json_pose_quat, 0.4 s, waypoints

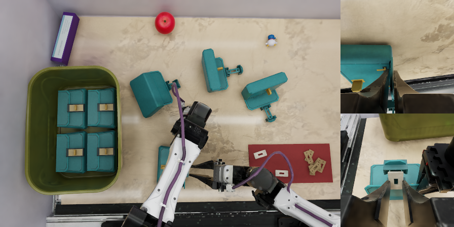R 213 102 123, 8 99 -13, 100 -8 -2, 22. L 268 116 63, -9 -9 -99, -6 -99 9, 3. Camera 307 199 870, 12 -4 -99, -1 -100 4
{"right": {"position": [0.213, 0.102, 0.123], "rotation": [0.453, -0.555, -0.506, -0.480], "gripper": 0.022}, "left": {"position": [0.268, 0.116, 0.063], "rotation": [0.045, 0.997, -0.033, -0.044], "gripper": 0.003}}

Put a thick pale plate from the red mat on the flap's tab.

{"right": {"position": [0.212, 0.110, 0.122], "rotation": [0.453, -0.551, -0.506, -0.485], "gripper": 0.000}, "left": {"position": [0.269, 0.116, 0.063], "rotation": [0.045, 0.998, -0.032, -0.043], "gripper": 0.000}}
